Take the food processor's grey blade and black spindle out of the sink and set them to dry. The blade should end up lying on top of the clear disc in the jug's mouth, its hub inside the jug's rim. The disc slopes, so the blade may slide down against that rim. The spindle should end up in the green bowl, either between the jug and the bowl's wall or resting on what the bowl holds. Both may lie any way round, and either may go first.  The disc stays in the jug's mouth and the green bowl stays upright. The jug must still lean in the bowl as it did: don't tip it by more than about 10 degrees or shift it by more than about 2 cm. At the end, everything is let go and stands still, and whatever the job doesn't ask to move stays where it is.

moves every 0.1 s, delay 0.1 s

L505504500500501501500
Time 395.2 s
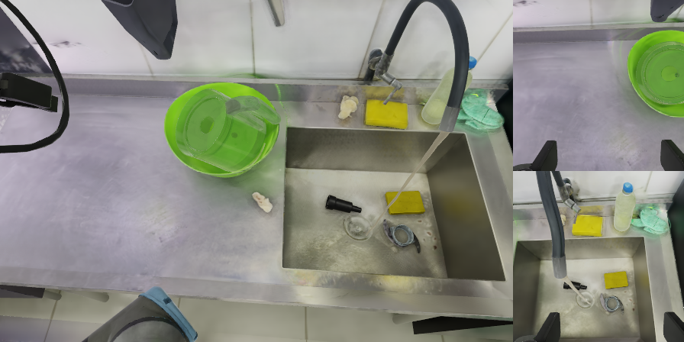C561 R596586316502587549600502492087 L416587329503588547600501491087

L511507500499503502500
L525517500498506504500
L535523501497508506500
L547533501496511508500
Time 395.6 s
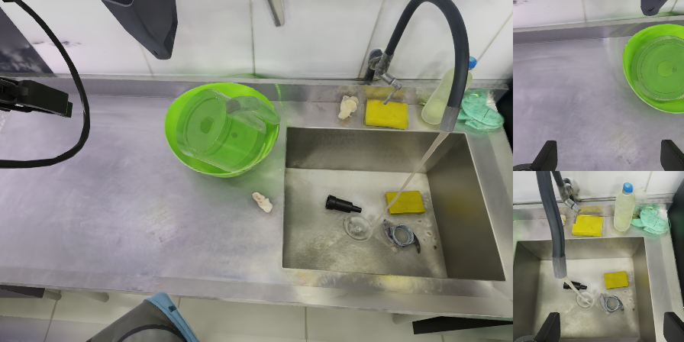C561 R596586316502587549600502492087 L423592330502589545599505485087

L552535501495513509500
L556539501494515509500
L557539501494515509500
L558541501494515509500
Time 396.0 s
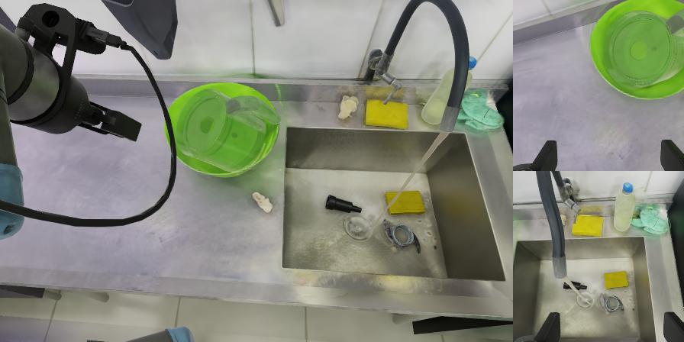C561 R596586316502587549600502492087 L443606330499592538593515467087

L560542501494515509500
L560544502493516509500
L561544502492517509500
L561545503492517509492
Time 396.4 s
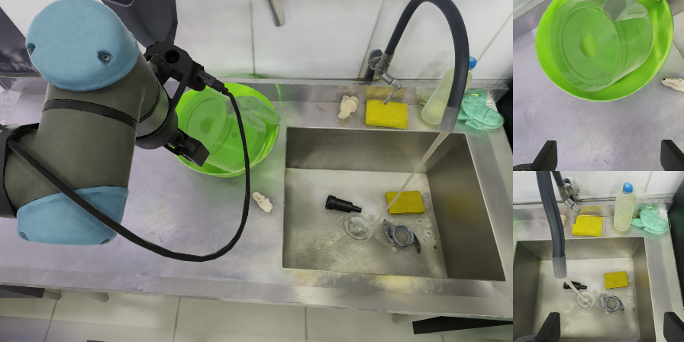C561 R596586316502587549600502492087 L465622331495595530582521447087

L561544504492517508492
L560545505492518508488
L559546505492518507495
L559547506492519507492
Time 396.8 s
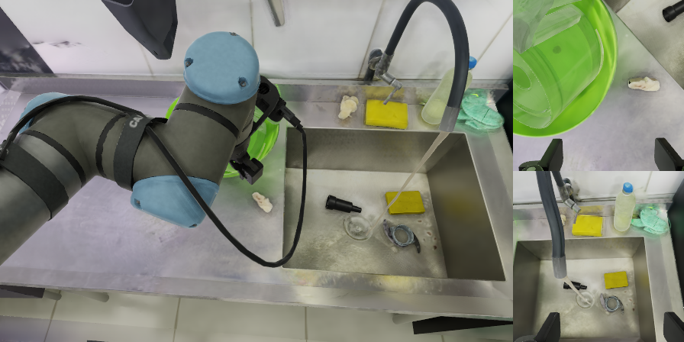C561 R596586316502587549600502492087 L488639333491597522565522427076

L558548507491518507495
L557549509491519507492
L556550510490518506495
L554552512490519505492
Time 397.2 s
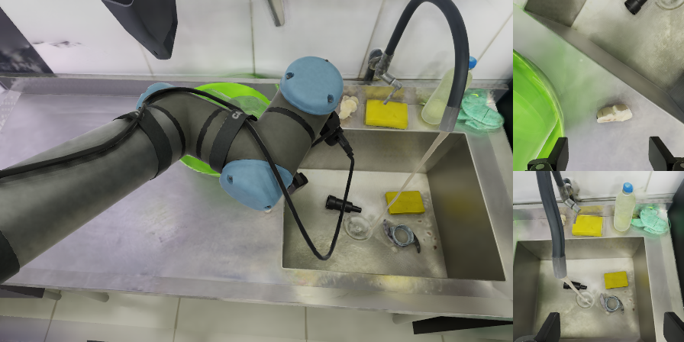C561 R596586316502587549600502492087 L509657336487598513544517412067

L552553513489519505500
L550555514489519504492
L549555515489518504495
L547557517488518503500
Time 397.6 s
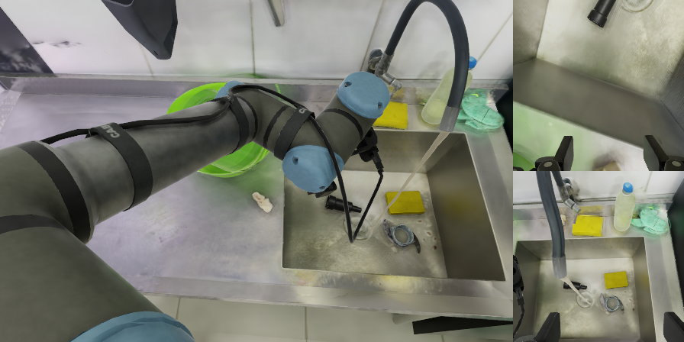C561 R596586316502587549600502492087 L527676341484599503521506402059

L546557518488519503500
L544558520488518502500
L544558521488518502500
L541559522488517501500
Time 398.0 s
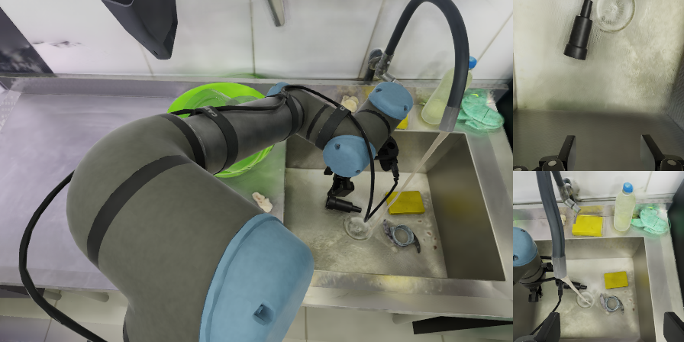C561 R596586316502587549600502492087 L544697349480598492498491400059

L540559521488517501500
L533562517489515500500
L528564514490513500500
L516555507493508500500
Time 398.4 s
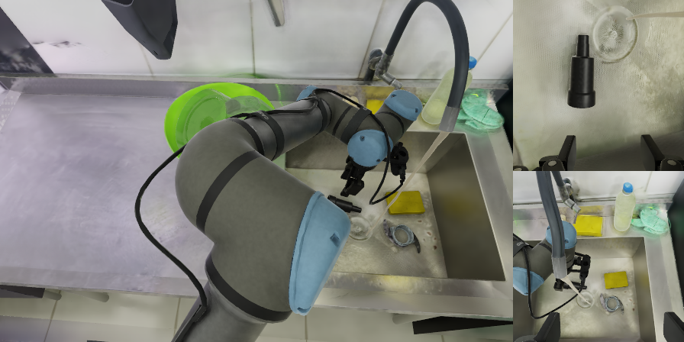C561 R596586316502587549600502492087 L556716356477596483481479404059

L508543503496505500500
L501526499
L500517500
L500507500
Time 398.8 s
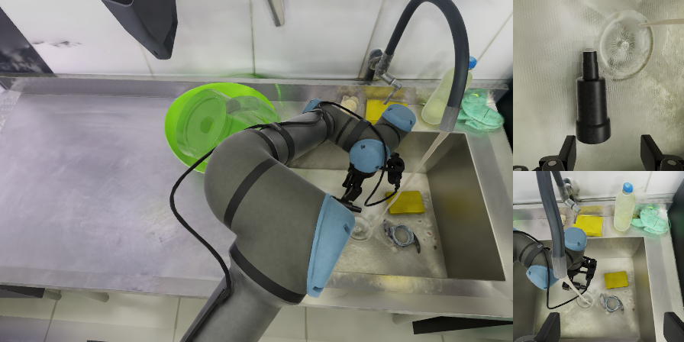C561 R596586316502587549600502492087 L559731357476595480475474407059

L500505499
hold
hold
hold
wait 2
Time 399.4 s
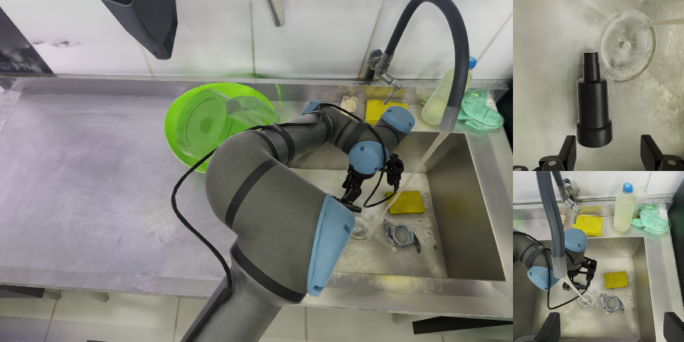C561 R596586316502587549600502492087 L559732357476595480475474407058

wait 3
L503503500503500499500
L506507500506500498500
L506521500507500498500
L504530501506500498500
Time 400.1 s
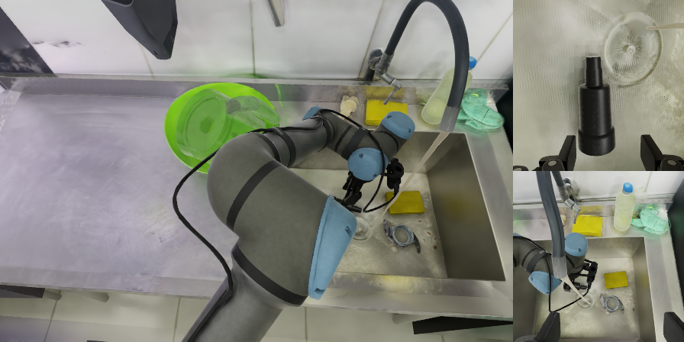C561 R596586316502587549600502492087 L560735357478596484474478406058

L500536499503500499500
L497534497
L497525498
L498519499
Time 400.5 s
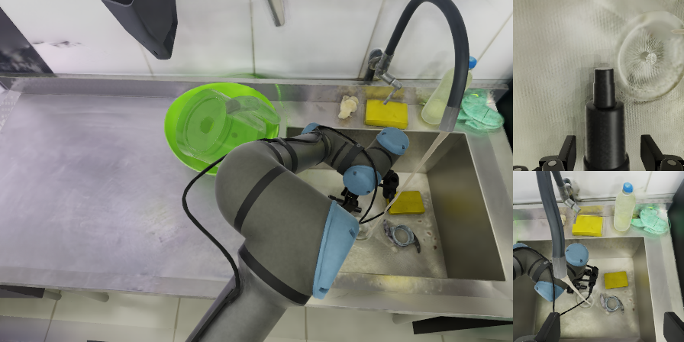C561 R596586316502587549600502492087 L560748356479597488474482405058

L499510501
L500506501
L500502502
hold
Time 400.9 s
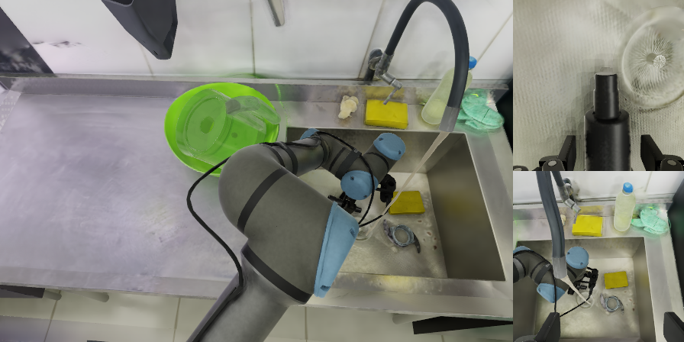C561 R596586316502587549600502492087 L560751356479597488474482405058

L500499501500500500460
L500499501500500500460
L500499501500500500460
L500499502500500500460
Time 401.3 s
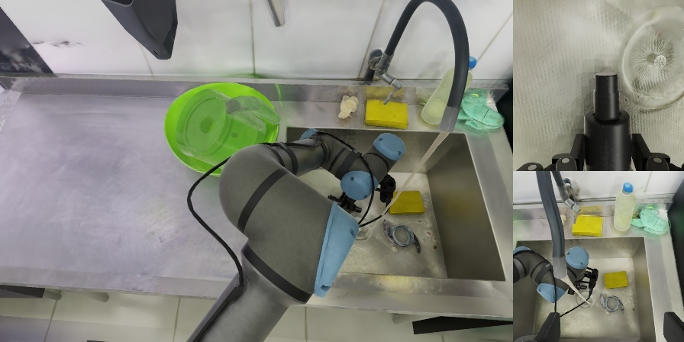C561 R596586316502587549600502492087 L560751356479597488474482405037

L500499501500500500463
L499499501500500500463
L499500500500500500463
hold
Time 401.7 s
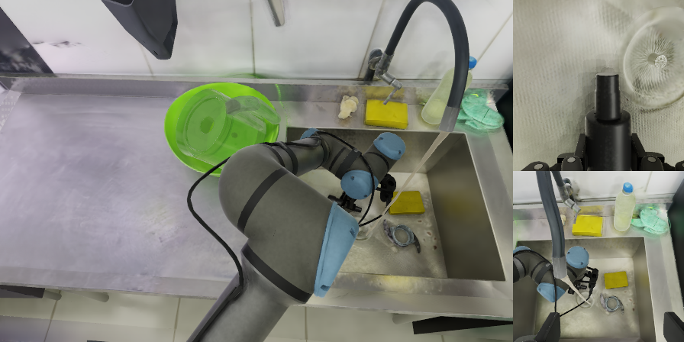C561 R596586316502587549600502492087 L559751356479597487474482405037

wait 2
L500496500
L501492500
L500480500501499501490
L500470501
L496452499502495503490
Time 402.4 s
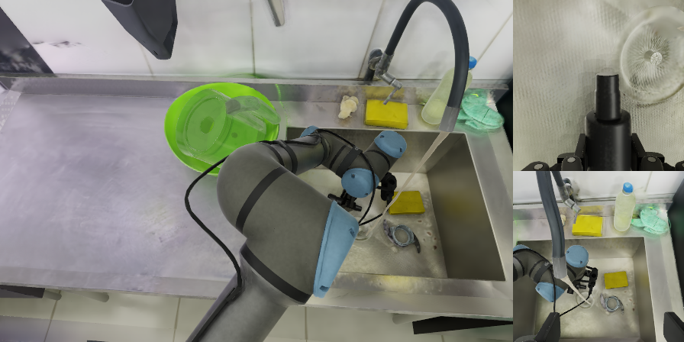C561 R596586316502587549600502492087 L559747356478597488474482405037

L493440496503492504490
L483431494505487505490
L477431493507486505490
L468433494507484505490
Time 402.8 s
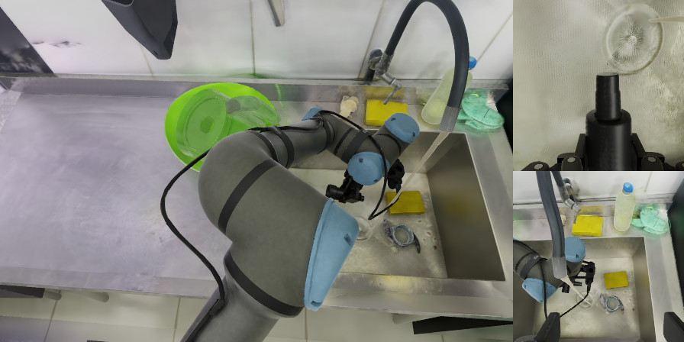C561 R596586316502587549600502492087 L554722354474596490489487402037

L464435495507484504490
L460438495507484504490
L459439494508485503490
L459439494509485504490
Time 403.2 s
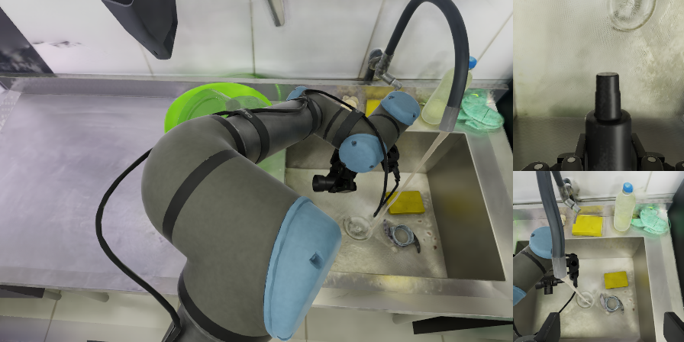C561 R596586316502587549600502492087 L540699352470595493510496401037

L459437493509485505490
L461436492510486507490
L462436492511486508490
L464436493513487510490
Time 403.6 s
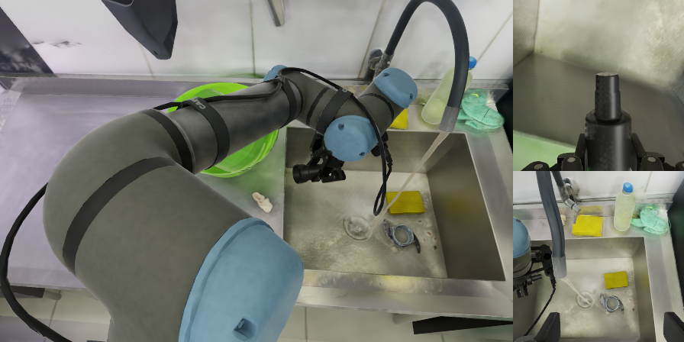C561 R596586316502587549600502492087 L525676349463593499527510404037

L464435495514487512490
L463436498515488514490
L463437501516489515490
L461440506517490514490
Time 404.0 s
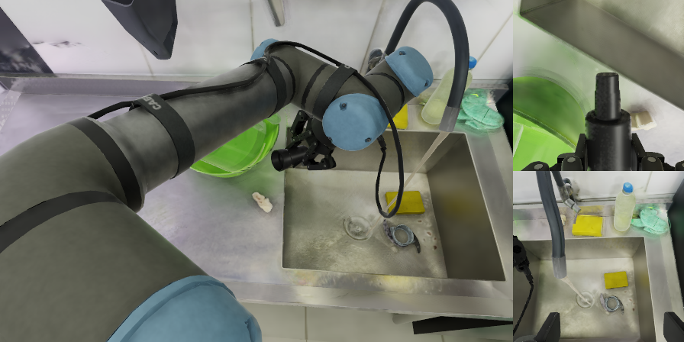C561 R596586316502587549600502492087 L511653348447584508538533414037

L460443509517492514490
L462459511514493512490
L464475511512495510490
L477495507507497505490
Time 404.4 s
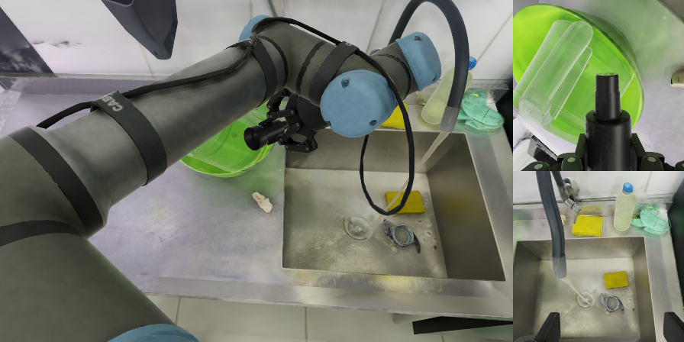C561 R596586316502587549600502492087 L497637352433572518539554425037

L487506503504499502490
L497508501
L498504501
hold
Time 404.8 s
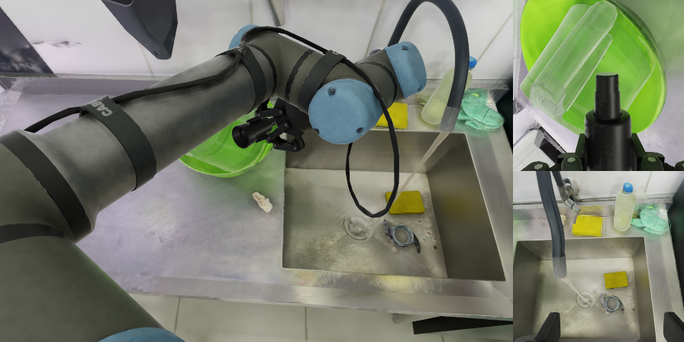C561 R596586316502587549600502492087 L493638353432570520538557428037

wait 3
L499504499498502504490
L498507499495504507490
L495517498492506511490
L493523499490508513490
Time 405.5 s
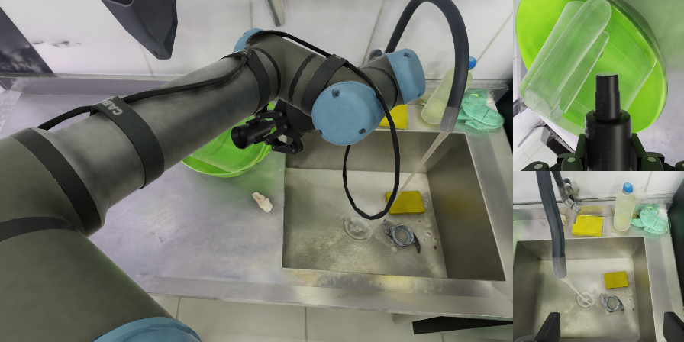C561 R596586316502587549600502492087 L492640353427566519531556423037

L491527499492506510490
L492525500495504506490
L493520500
L494515501
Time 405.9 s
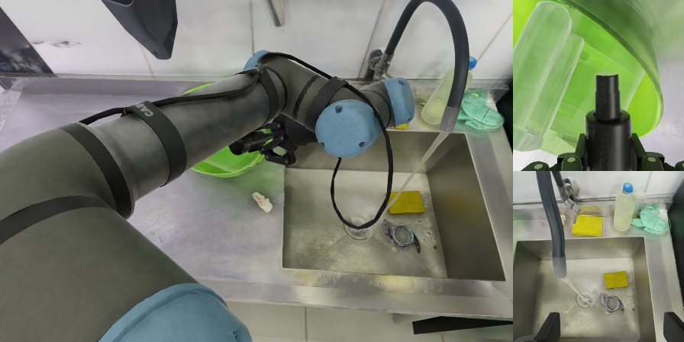C561 R596586316502587549600502492087 L489649353422560519521553418037

L496509500
L498506500
L499503500499500500517
L499503500499500500517
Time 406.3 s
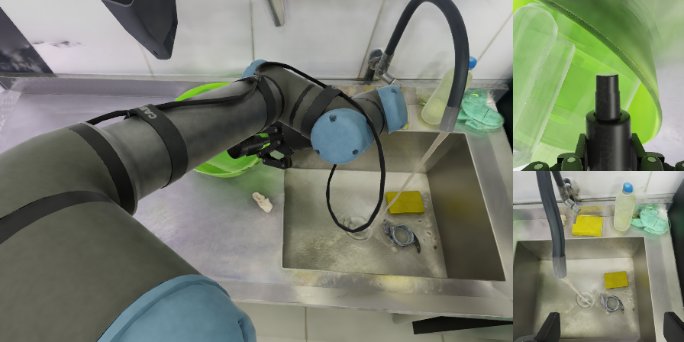C561 R596586316502587549600502492087 L489652353422560518521553418037

L499502500500500500517
L499502499500500500513
hold
hold
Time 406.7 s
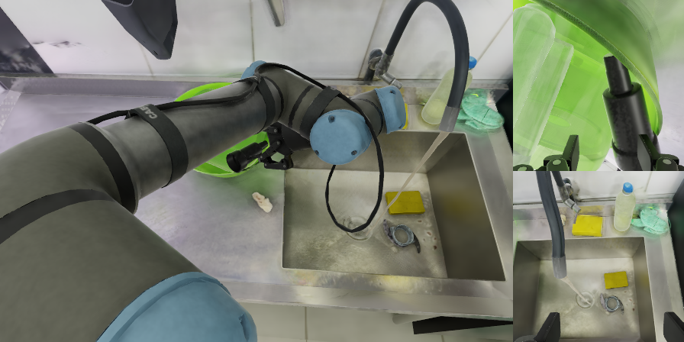C561 R596586316502587549600502492087 L488652353422560518521552417053

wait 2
L502498500
L503495499
L510487498
L515481495
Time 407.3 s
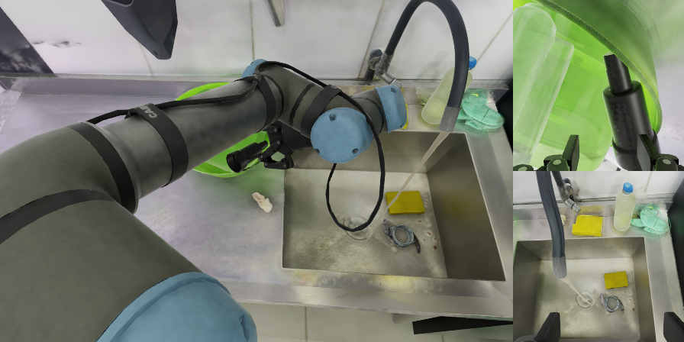C561 R596586316502587549600502492087 L489651352422560518521552417053

L530479487503499496500
L540483479505498492500
L550506470508497486500
L551527466509496483500
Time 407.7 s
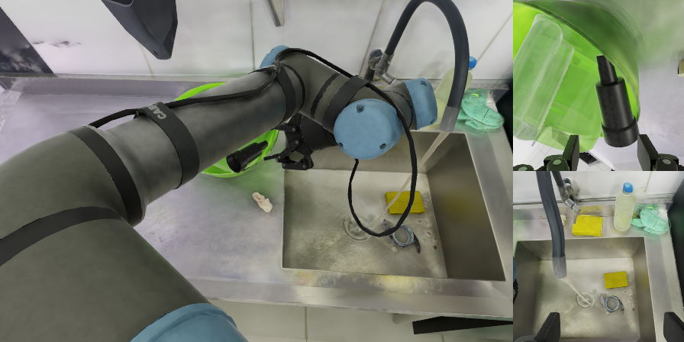C561 R596586316502587549600502492087 L502646346427566519528554421053

L551543464510495482500
L550544465509494482500
L552546468508493482493
L554547471506493482493
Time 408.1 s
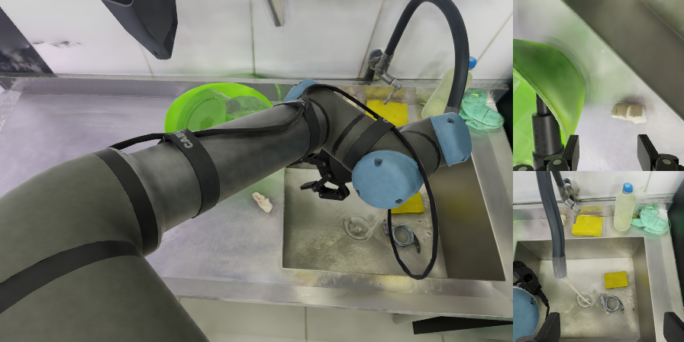C561 R596586316502587549600502492087 L521662334443579523546555430053

L557546476505492483489
L558546479503492484495
L560545483502491484491
L561545486501491485495
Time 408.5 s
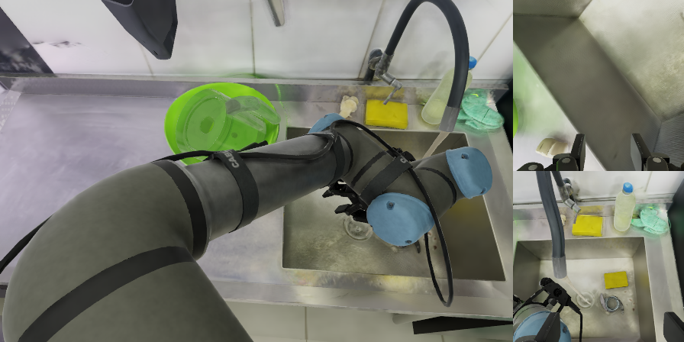C561 R596586316502587549600502492087 L539677327456587523562547438042

L562544490499491485491
L563544493498491486500
L563543495497490486492
L564543496497490487500
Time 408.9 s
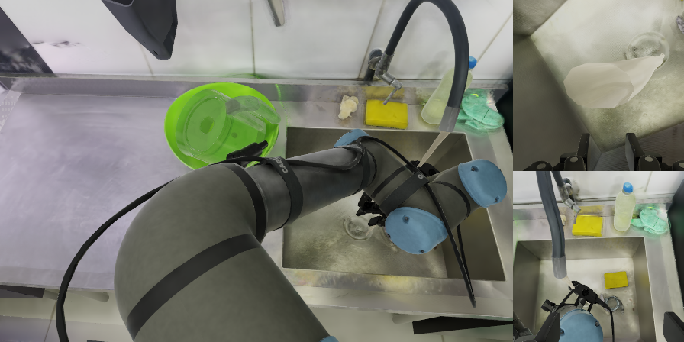C561 R596586316502587549600502492087 L565695324473595517579532447033

L564542498496490487500
L565541499495490487500
L565541499494489487500
L565541499494489488500
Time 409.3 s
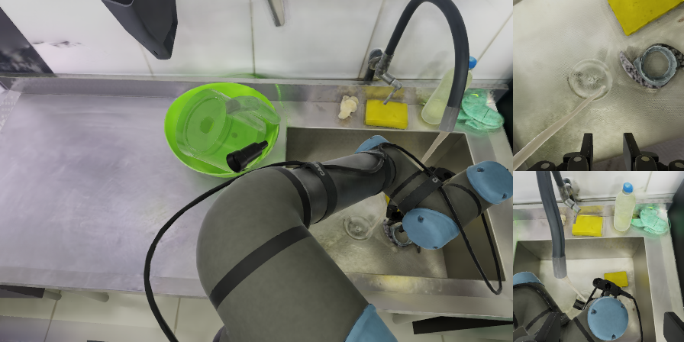C561 R596586316502587549600502492087 L589710324488599508589514457029

L558545499494491490500
L552549500494492491500
L533546499496495495500
L519539499498497497500
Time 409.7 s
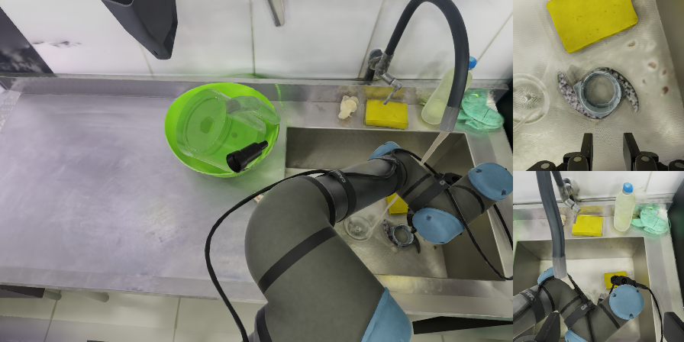C561 R596586316502587549600502492087 L608727324499600500594501467029

L506525498
L504516498
L502507499
L501504499
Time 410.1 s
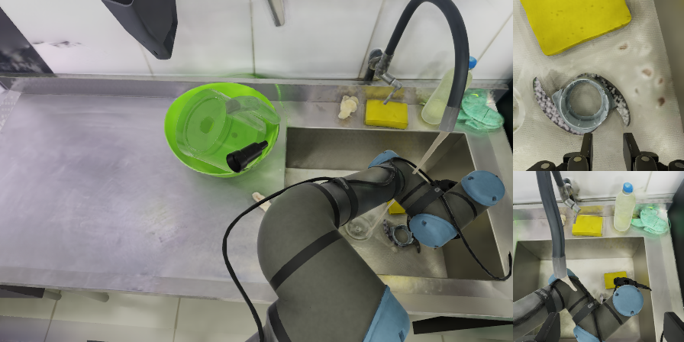C561 R596586316502587549600502492087 L609734324500600500594500467029

hold
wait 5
L502502505500498500500
L504504512500496500500
L505518515500496500500
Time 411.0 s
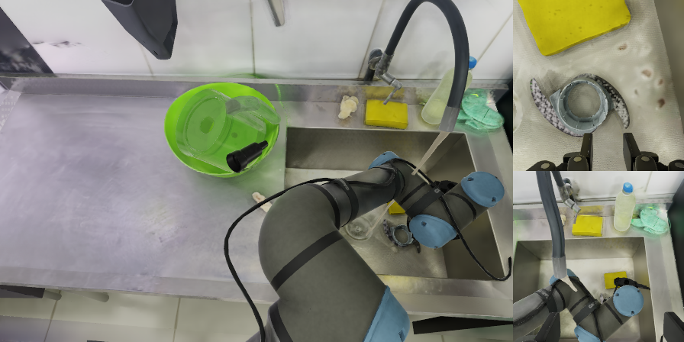C561 R596586316502587549600502492087 L610735325500600500595500469029

L503530514500496500500
L501536508
L500531505
L500523502
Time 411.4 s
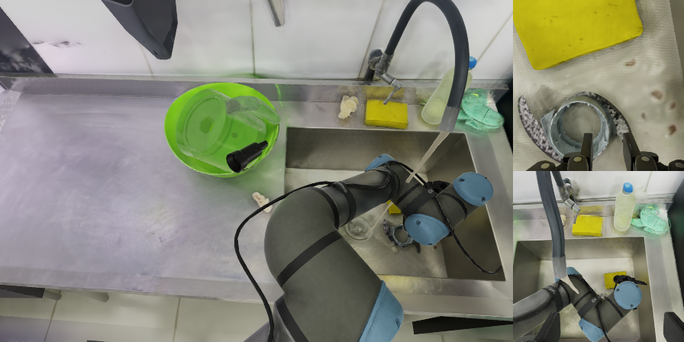C561 R596586316502587549600502492087 L611746328500600500596500472029

L500518502
L500510502
L500506502
L500502502
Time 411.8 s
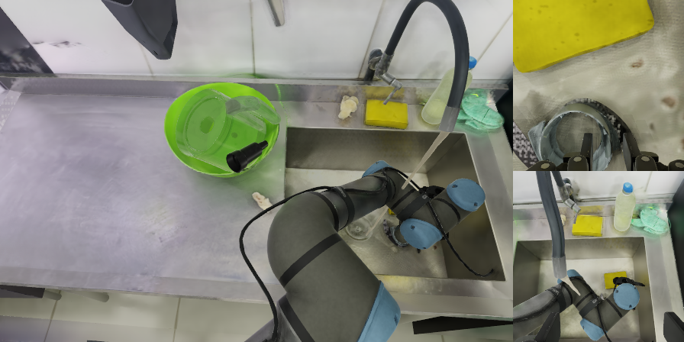C561 R596586316502587549600502492087 L611751328500600500596500472029

L500501502
L500500502500500500470
L500499502500500500470
L500499502500500500470
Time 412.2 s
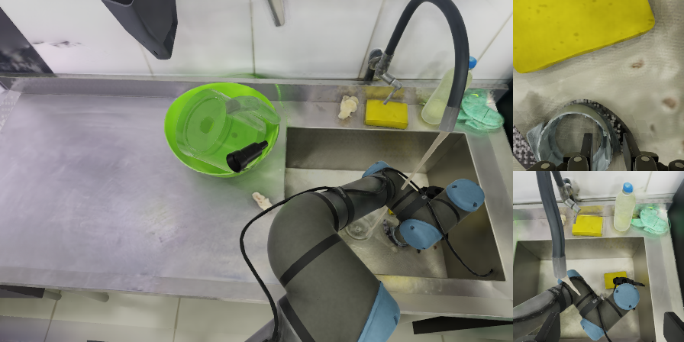C561 R596586316502587549600502492087 L611752329500600500596500472015

L500499501500500500485
L500499501500500500494
L500499501500500500494
L500496501500500500494
L500492500
L496480500500501499494
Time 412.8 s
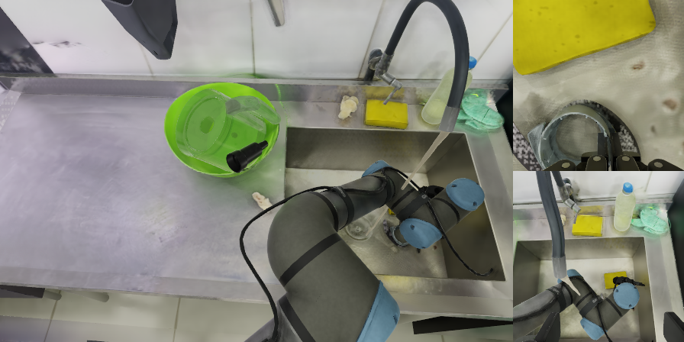C561 R596586316502587549600502492087 L611751329499600500596501472005

L493469500501502498495
L482456501502506497495
L473451500502508496495
L462448500503511495495
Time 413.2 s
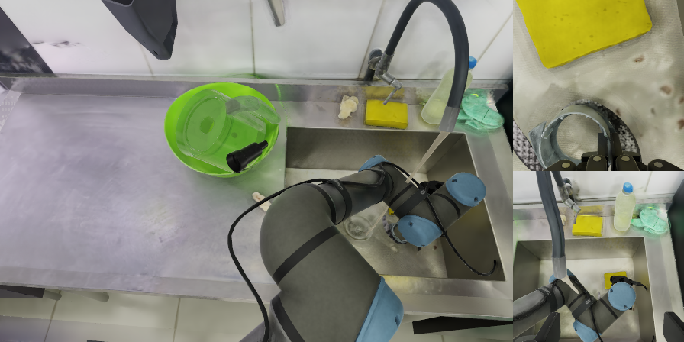C561 R596586316502587549600502492087 L605738329502600501594498466005

L459450500504512494495
L454451501505514493495
L451451501505515493495
L449450501505515493495
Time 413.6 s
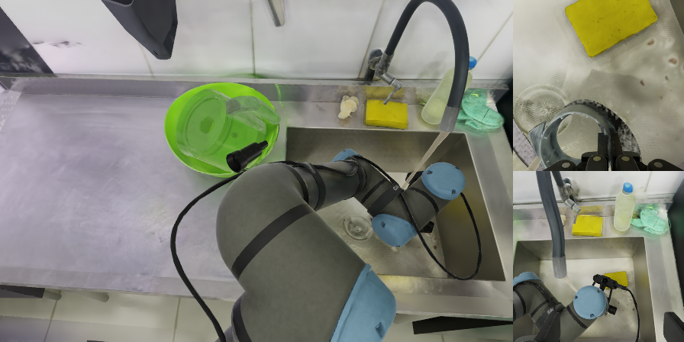C561 R596586316502587549600502492087 L588721328511599505587493450005

L448449501505515494495
L447447503506516494495
L447446503506516494495
L448445504506516494495
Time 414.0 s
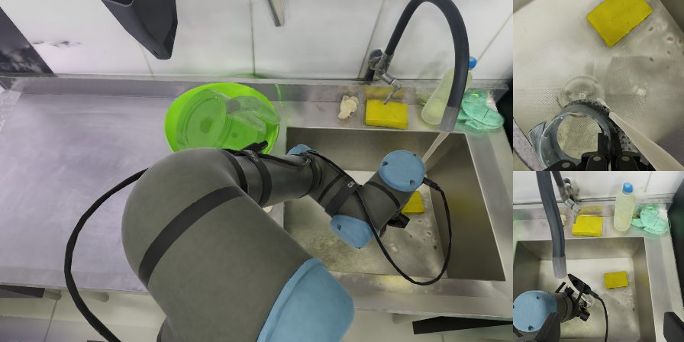C561 R596586316502587549600502492087 L568703329520598509574491433005

L449445504506515495495
L449445505507516496495
L449445505507516496495
L449444506507515496495
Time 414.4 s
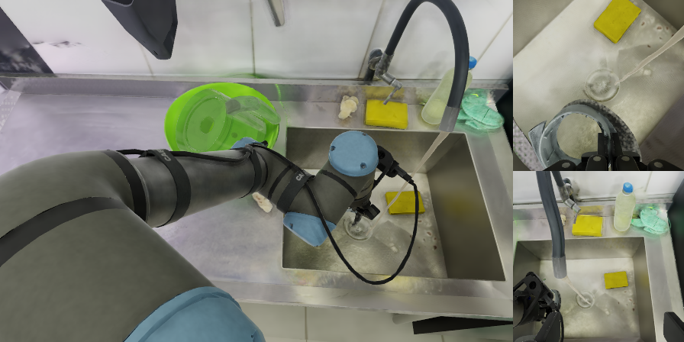C561 R596586316502587549600502492087 L549683330527595512558493419005

L449444506506515496495
L448445507507515496495
L448446508507515497495
L447447509507514497495
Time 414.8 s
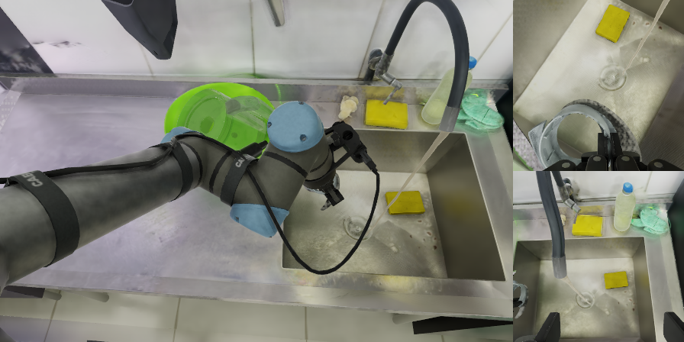C561 R596586316502587549600502492087 L529663333534593514542498409005

L447448509507515497495
L444452510507515496495
L443454511508515497495
L440459514508514497495
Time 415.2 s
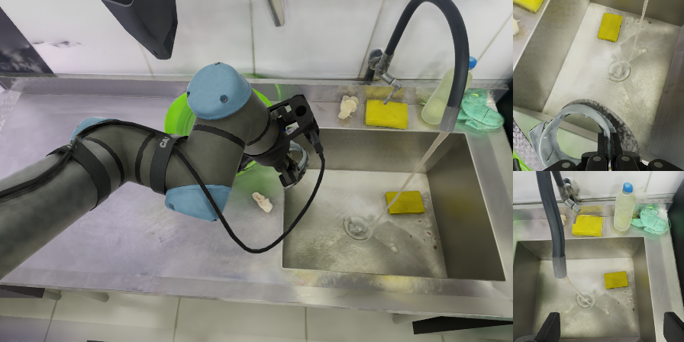C561 R596586316502587549600502492087 L509645336541590515524505403005

L439462516508514497495
L437471520507514496495
L436476523507514496495
L435486527507513496495
